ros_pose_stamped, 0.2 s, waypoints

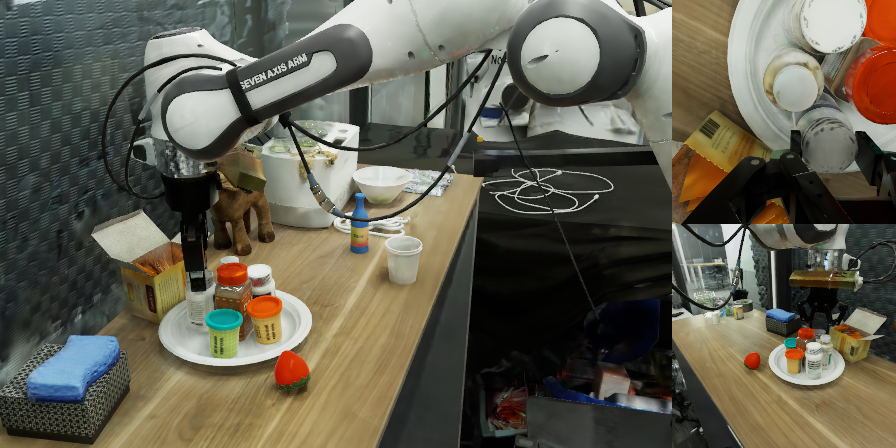R 695 -103 86, -1 -1 -100, -37 93 0, 39. Camera 286 742 569, 22 -89 -40, -97 -24 0
pose: {position: {x: 0.6950, y: -0.1030, z: 0.0865}, orientation: {x: 0.187, y: -0.982, z: 0.002, w: 0.006}}
gripper: {position: 0.0389}

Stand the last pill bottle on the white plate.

pose: {position: {x: 0.6907, y: -0.1040, z: 0.0856}, orientation: {x: 0.180, y: -0.984, z: 0.005, w: 0.010}}
gripper: {position: 0.0000}
